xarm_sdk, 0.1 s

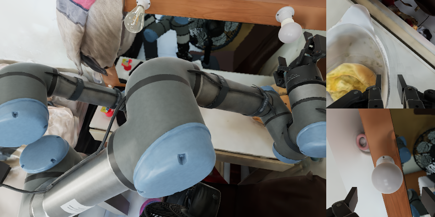R 333 -897 567, 100 -9 4, 6 23 -97, 87. L 310 -572 35, 27 -21 -94, -50 80 -32, 24. Camera -163 -570 913, 57 6 -82, 10 -99 -1
right.set_servo_cartesian([332.6, -896.9, 566.9, -87.4, 13.7, -94.4])
right.set_gripper_position(846)
left.set_servo_cartesian([309.7, -572.0, 34.5, -161.2, 6.2, -145.9])
left.set_gripper_position(235)

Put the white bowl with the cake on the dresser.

right.set_servo_cartesian([332.6, -896.9, 566.9, -87.3, 13.8, -94.4])
right.set_gripper_position(848)
left.set_servo_cartesian([306.4, -569.5, 54.5, -161.0, 6.2, -145.8])
left.set_gripper_position(233)
